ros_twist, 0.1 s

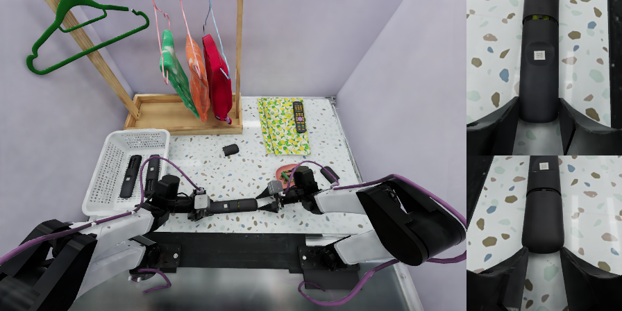R 184 -78 22, -10 95 -30, 99 10 -1, 36. L 164 113 20, 9 -89 -45, -99 -11 2, 46. Camera 29 26 703, 47 0 -88, 1 -100 0

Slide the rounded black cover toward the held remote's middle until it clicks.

right_twist: {linear: {x: -0.013, y: -0.006, z: -0.002}, angular: {x: -0.11, y: 0.06, z: -0.10}}
right_gripper: {position: 0.037}
left_twist: {linear: {x: -0.030, y: -0.039, z: 0.028}, angular: {x: -0.17, y: 0.01, z: -0.26}}
left_gripper: {position: 0.000}
